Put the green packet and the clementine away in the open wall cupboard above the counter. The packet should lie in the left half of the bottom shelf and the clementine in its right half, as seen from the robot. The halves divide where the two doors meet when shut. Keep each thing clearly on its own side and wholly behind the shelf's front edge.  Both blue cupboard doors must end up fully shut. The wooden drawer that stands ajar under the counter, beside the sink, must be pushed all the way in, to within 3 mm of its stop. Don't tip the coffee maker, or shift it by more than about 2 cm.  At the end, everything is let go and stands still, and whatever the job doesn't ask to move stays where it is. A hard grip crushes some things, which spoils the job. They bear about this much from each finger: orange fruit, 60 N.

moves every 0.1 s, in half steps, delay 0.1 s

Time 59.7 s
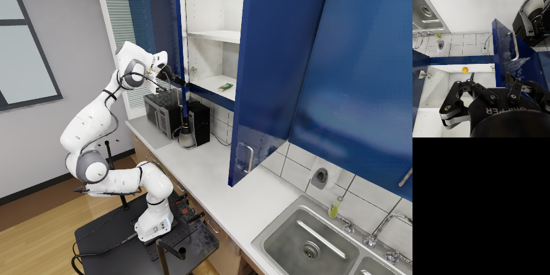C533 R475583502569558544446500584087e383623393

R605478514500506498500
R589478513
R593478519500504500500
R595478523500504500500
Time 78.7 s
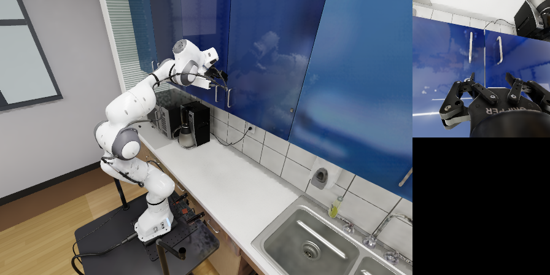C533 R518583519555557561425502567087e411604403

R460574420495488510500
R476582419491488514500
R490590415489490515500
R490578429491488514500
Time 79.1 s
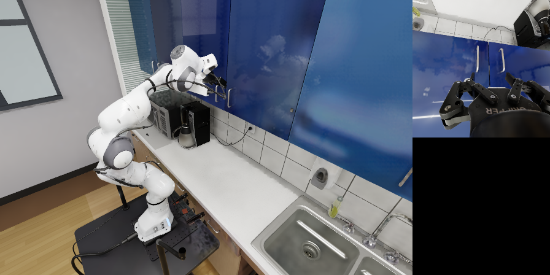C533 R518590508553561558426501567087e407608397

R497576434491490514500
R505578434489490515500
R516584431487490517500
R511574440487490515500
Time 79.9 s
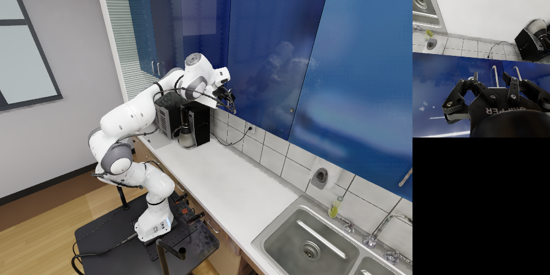C533 R527605493546573551427499568068e408608395

R523570443485492515460
R525568441485492515460
R529570435483492517460
R523560445485492513466
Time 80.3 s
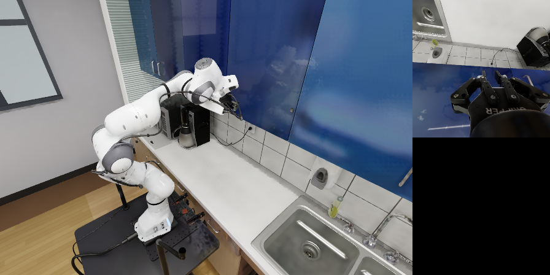C533 R534614483541579544428499570023e411607397

R525560445485492515476
R525562445485492515486
R531568440483492517500
R523558447487492515500
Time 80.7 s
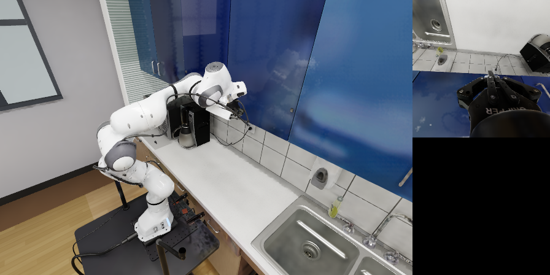C533 R540622476537585538430499571000e414605399

R525560447487492515500
R525562445487492517500
R527568439485492519500
R521558449487490515500
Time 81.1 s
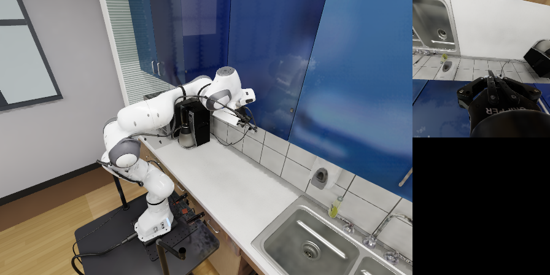C533 R547629467532589532431499572000e418603402

R521560449489490515500
R519564449489490515500
R521570441489492517500
R513562451491492516500
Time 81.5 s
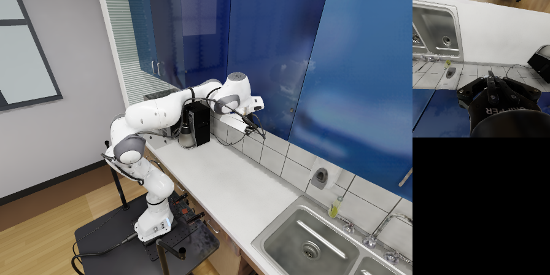C533 R553637460527593526432500573000e423601406

R513564451493490516500
R511568448495490516500
R511574442497490518500
R504564454499490516500
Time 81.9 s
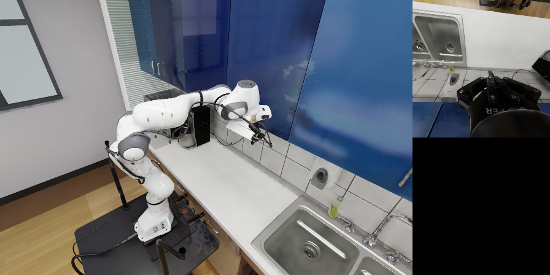C533 R558646451523595521433499574000e427600409

R502566456501490516500
R500570460503490516500
R500576456505490516500
R498566468507490514500
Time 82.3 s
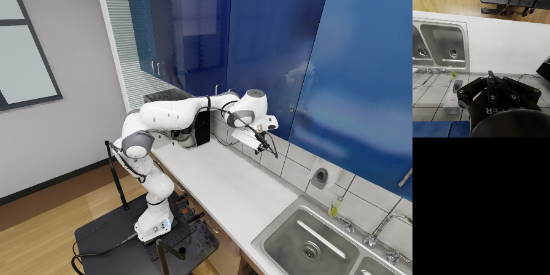C533 R562655442518597517434499575000e431600411

R496570470511492513500
R495574472513492511500
R496582468515492511500
R493574476518492509500
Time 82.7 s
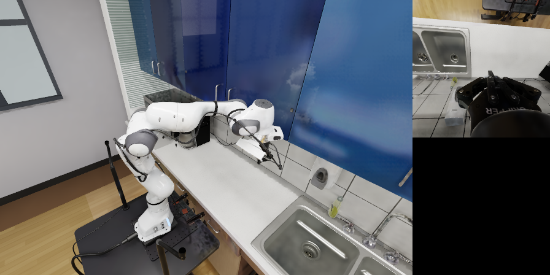C533 R564662435514598516435497576000e435599413

R489582475520492507500
R485586477522492507500
R483594473524492507500
R481582481522492505500
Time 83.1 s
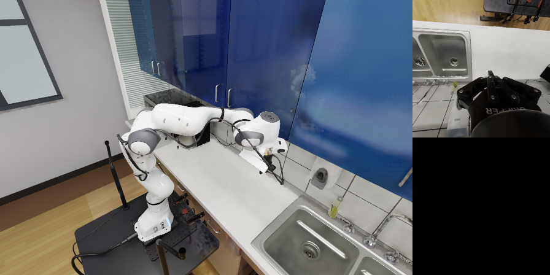C533 R565674427510598520435491576000e439599415

R479584483524492503500
R477586485526492503500
R475594481528494503500
R475582485526494503500
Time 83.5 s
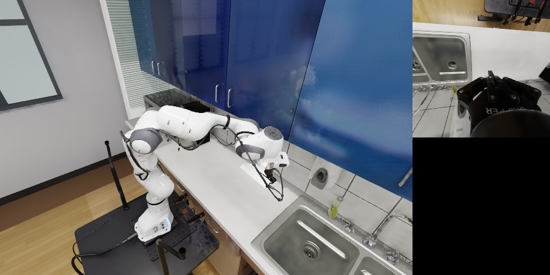C533 R565684420508597525436485575000e442600417

R473584487528494501500
R471586488530494500500
R469594484532496498500
R471582488528496497500
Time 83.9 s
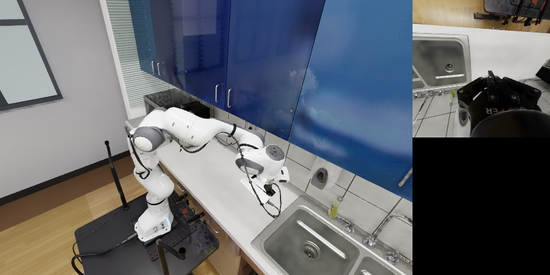C533 R563695415506594533436478574000e447600420

R469582488530496498500
R466584490532496496500
R461592486534496496500
R460580490530496498500
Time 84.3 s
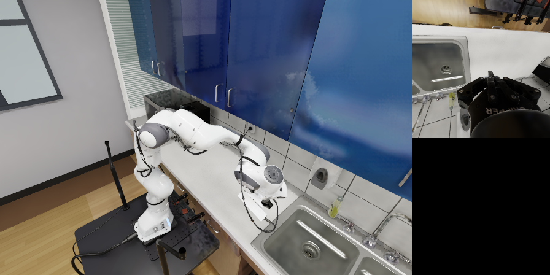C533 R561706409507590543437471572000e453602425

R458578490530498498500
R458576492534498496500
R456580492538498494500
R462568496534498492500
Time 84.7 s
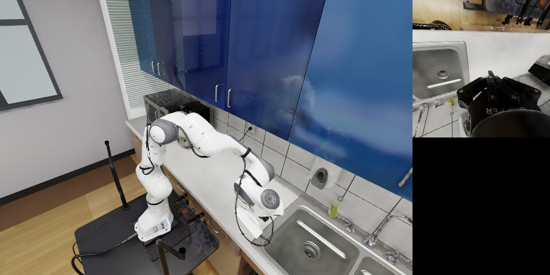C533 R556717404506585552437463568000e464605429

R464568494534500492500
R466568496535500490500
R466570494539500488500
R474554497533500488500
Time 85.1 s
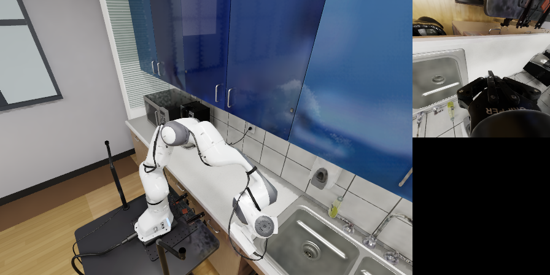C533 R551728400506579561438456565000e473611430

R478552493533502486500
R482550491535502486500
R483554489537502484500
R487544489531502486500
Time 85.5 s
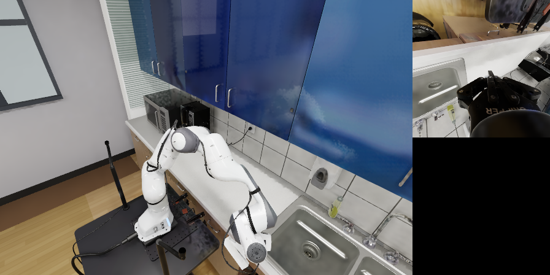C533 R545739396507571570438448559000e484618425

R487546485531502486500
R489546485533502484500
R491552483535504482500
R495540486529504483500
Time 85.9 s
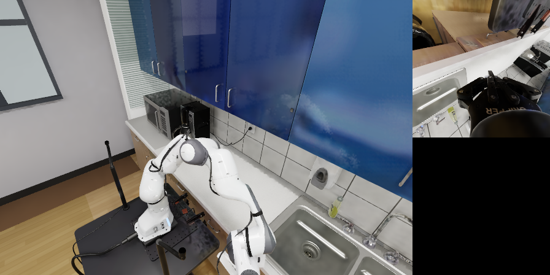C533 R539751392509559580438440551000e493630415

R495542482529504483500
R495542480529504483500
R495548476531506482500
R499536480527506481500
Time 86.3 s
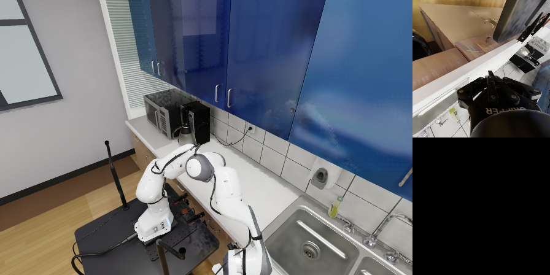C533 R534762388510549587439434544000e498642405

R501542482525506481500
R503548486523506483500
R505554488523504483500
R510540493519504483500
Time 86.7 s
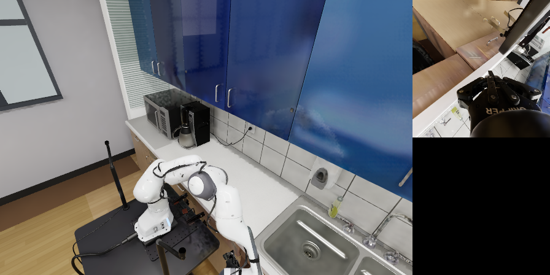C533 R530773385512539591439431538000e500655395

R512546501515504483500
R516550507511504485500
R517556513509504484500
R519540511507504486500
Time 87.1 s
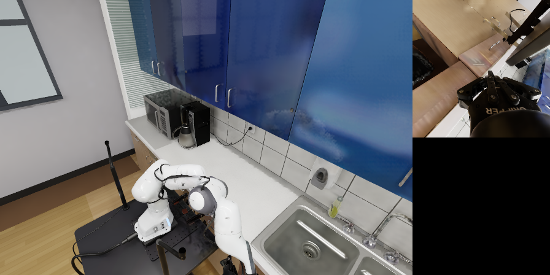C533 R528785386513533593438429534000e500666389

R519546513503504486500
R521552513501506486500
R521562515499506486500
R523548511499506486500
